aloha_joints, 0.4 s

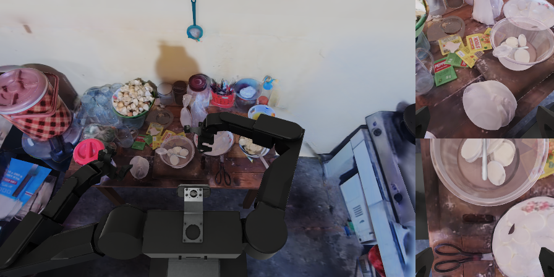R joints -85 23 100 -84 -82 27 60, 454 -12 196, -1 29 -96, 100 -2 -2, 99. L joints -28 -69 15 118 67 -16 -32, 341 331 228, 66 -49 -57, -59 -80 0, 99. Camera -131 -30 1219, 51 -1 -86, 1 -100 1
[-0.482, -1.210, 0.270, 2.057, 1.162, -0.276, -0.554, 0.99, -1.487, 0.401, 1.747, -1.461, -1.425, 0.470, 1.048, 0.99]

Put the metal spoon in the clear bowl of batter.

[-0.482, -1.210, 0.270, 2.057, 1.162, -0.276, -0.554, 0.99, -1.496, 0.423, 1.745, -1.494, -1.422, 0.473, 1.050, 1.00]
